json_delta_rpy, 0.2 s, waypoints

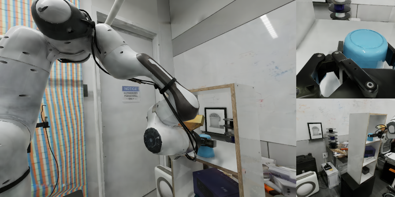R 663 -133 61, 96 12 -25, 12 -99 0, 64. Camera 139 -447 254, 57 82 4, 82 -57 -6

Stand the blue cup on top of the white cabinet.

{"arm": {"position": {"x": -41.7, "y": -7.7, "z": 20.0}, "rotation": {"roll": 0.2, "pitch": -0.3, "yaw": 0.3}, "grip": 0.28}}
